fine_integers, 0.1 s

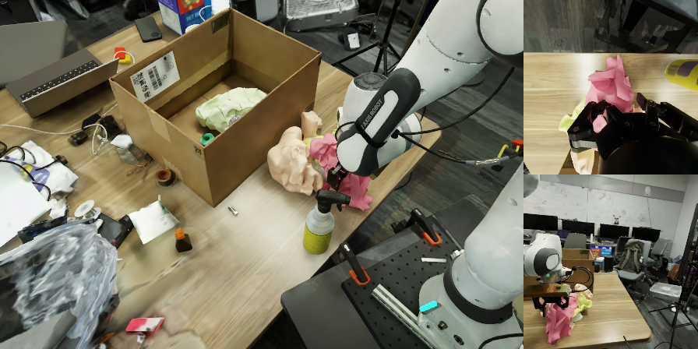R 389 28 79, -1 0 -100, -35 94 0, 60. Camera -71 504 952, 53 -27 -81, -44 -90 0
38939,2822,7929,5488,-30828,20,6043

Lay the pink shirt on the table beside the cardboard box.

39039,2321,16626,5500,-30886,-29,2073
